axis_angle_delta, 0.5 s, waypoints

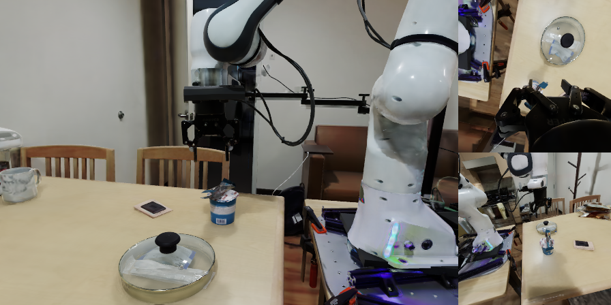R 405 -47 222, -4 6 -100, 97 25 -2, 75. Camera 257 614 399, 15 -96 -23, -99 -16 2

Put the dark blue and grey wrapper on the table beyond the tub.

position: 0.1 -11.7 -6.8; rotation: -0.14 -0.05 -0.99 29.2; gripper: 7.5
